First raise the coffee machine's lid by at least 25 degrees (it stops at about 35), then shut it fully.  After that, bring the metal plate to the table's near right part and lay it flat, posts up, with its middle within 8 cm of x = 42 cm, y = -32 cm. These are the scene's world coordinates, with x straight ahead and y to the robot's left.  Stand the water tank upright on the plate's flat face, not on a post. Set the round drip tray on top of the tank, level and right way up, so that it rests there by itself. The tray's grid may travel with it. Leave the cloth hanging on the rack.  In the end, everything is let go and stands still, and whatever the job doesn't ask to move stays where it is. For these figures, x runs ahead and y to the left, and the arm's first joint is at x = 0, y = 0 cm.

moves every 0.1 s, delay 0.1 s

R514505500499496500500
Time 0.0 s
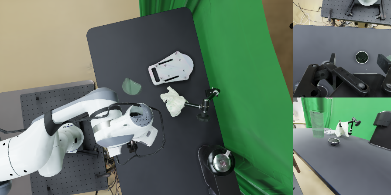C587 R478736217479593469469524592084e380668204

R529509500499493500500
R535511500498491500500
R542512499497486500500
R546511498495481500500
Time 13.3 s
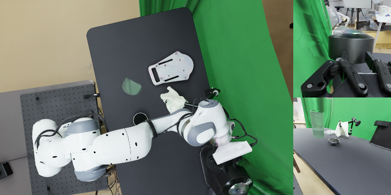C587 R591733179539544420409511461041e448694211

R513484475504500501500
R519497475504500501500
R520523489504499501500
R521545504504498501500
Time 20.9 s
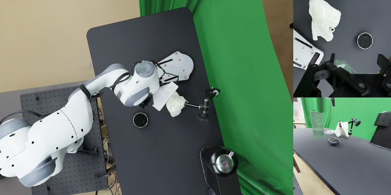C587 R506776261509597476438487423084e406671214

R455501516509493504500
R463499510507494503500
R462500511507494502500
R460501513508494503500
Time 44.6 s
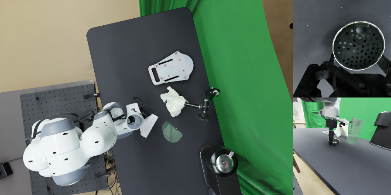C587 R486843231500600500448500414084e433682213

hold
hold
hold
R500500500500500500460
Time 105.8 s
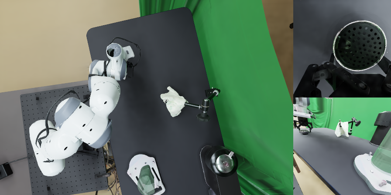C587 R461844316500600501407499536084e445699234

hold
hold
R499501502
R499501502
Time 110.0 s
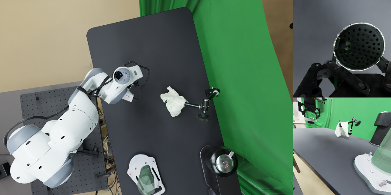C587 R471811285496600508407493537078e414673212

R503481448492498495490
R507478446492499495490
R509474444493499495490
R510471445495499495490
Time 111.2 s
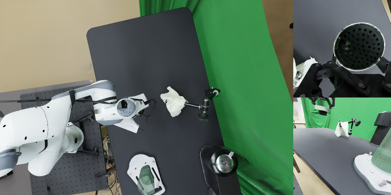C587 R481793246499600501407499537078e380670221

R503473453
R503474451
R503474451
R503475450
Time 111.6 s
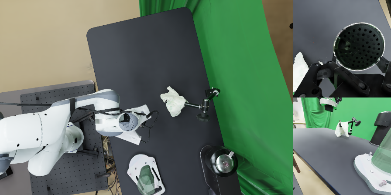C587 R484787233500600501407499537078e377671221

R504474451
R505474452
R506474453
R507474453
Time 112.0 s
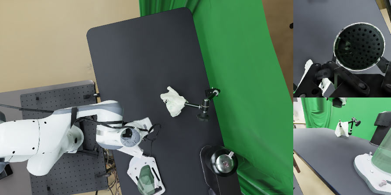C587 R487782219500600501407500538078e376671220

R507474454
R507475454e501498493
R507476455e504498491
R508478456
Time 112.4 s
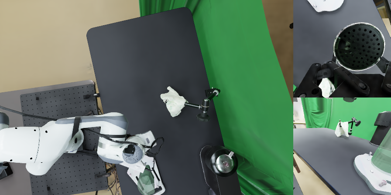C587 R490777205501600499407501538078e378670219

R509480457
R510482456
R510483456
R511484455501498502490
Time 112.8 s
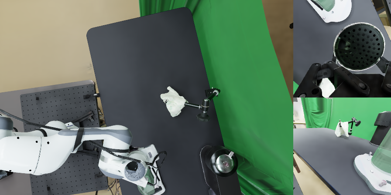C587 R493773191502600499407502538078e381669216

R511485455502498502490
R511486456502498501490
R512489455
R512491454
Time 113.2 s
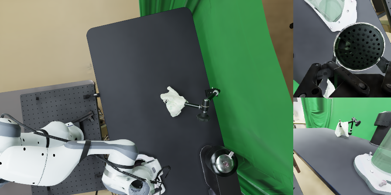C587 R496771177501600500407501538078e387668212

R512492455
R512497455
R512501456
R511503462
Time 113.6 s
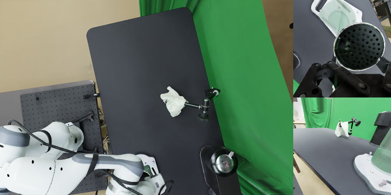C587 R499771163501600500407501538078e393668206

R511510467
R511514472
R510513480
R508514487
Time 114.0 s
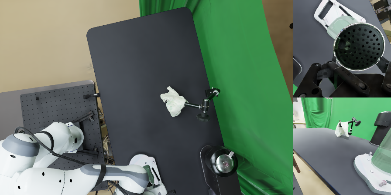C587 R501776154499600501407499538078e399668201

R506512492
R505508495
R503507496
R502505497
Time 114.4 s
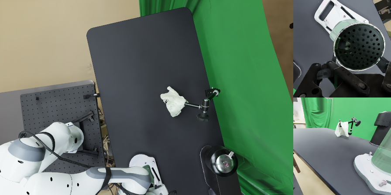C587 R502781153499600502407498538078e403669198

R501505497
R500505498
R499505498
R499505498
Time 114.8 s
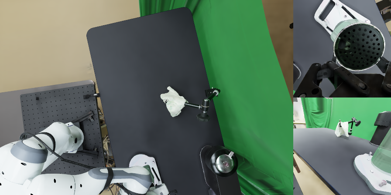C587 R503784153499600502407498537078e404669197

R499504498
R498501499
R498501499
R497501499
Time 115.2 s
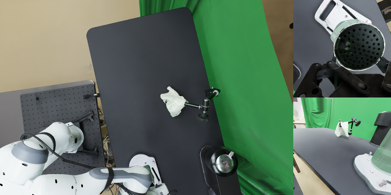C587 R503785152499600501407499537078e405670197

R497501499
R497501499
R497501500
R496501500
R495501500
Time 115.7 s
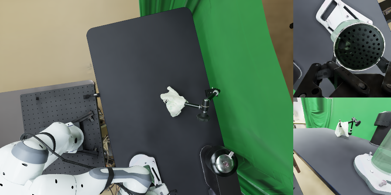C587 R504785152500600501407500537078e405670197

R495501501
R495501501500499500514
R495501501500499500507
R495501501500500500507
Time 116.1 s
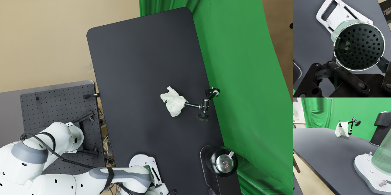C587 R503785152500600501407500536082e405670197

R496500500
R499496499
R501494499
R501494500
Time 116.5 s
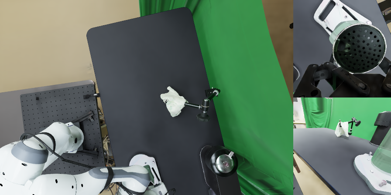C587 R502787152500600501407499536084e404669197

R501495500
R501496501
R500498501
hold
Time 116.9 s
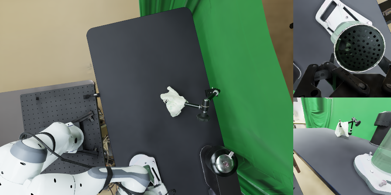C587 R502785152501600500407501536084e404669197

R502499507
R504497512
R506487517
R507478520
R506465519
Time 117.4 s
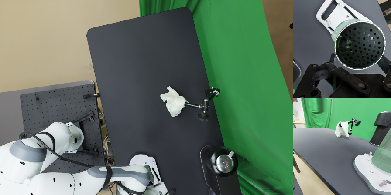C587 R503783154501600500406501535084e403669198

R506456517
R505451516
R505450515
R504465513502502501500
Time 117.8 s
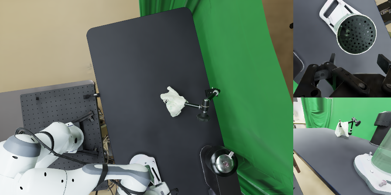C587 R504770156501600499406502534084e399668202

R504480511502502501500
R504493510502502502500
R504500509503502502500
R504501509503502502500
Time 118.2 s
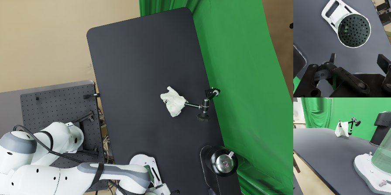C587 R504765157501600498406502534084e397668203

R505501508503502501500
R505501507502502501500
R505501504
R504501502
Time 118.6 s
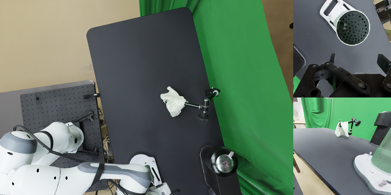C587 R505765159500600500407501536084e397668203

R502501500
hold
hold
hold
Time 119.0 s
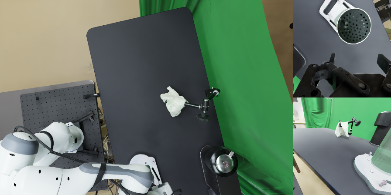C587 R505765159500600501407500536084e398668203

hold
hold
hold
hold
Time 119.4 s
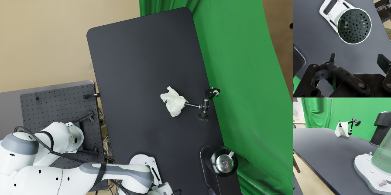C587 R505765159500600501407500536084e398668202

hold
hold
hold
hold
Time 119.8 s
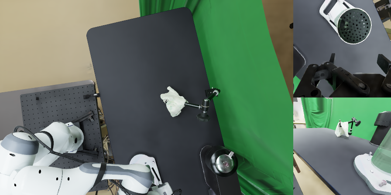C587 R505765159500600501407500536084e398668202

hold
hold
hold
hold
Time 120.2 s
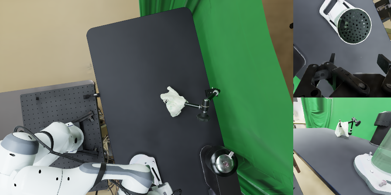C587 R505765159500600501407500536084e398668202

done
